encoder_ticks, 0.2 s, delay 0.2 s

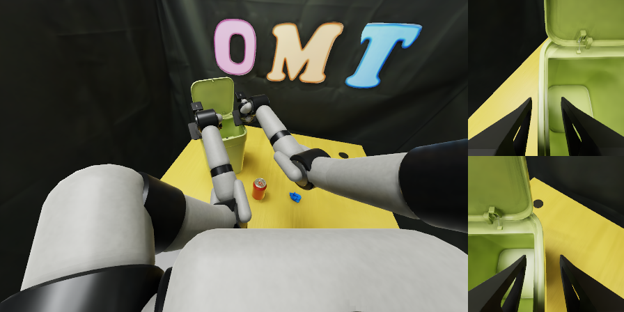R joints -33 -16 -12 -68 4 56 -1, 720 30 279, 68 26 -69, 36 -93 0, 44. L joints 1 -30 2 -119 -34 74 2, 618 206 279, 68 27 -68, 36 -93 -1, 39. Torso joints 706. Base. Camera 64 58 692, 70 0 -72, 0 -100 1
1677,1867,1916,1273,2092,2690,2041,44,2057,1706,2075,694,1664,2895,2068,39,706,0,0,2048

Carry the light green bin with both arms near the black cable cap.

1679,1870,1913,1269,2092,2691,2039,0,2055,1703,2080,697,1665,2893,2072,0,706,0,0,2048
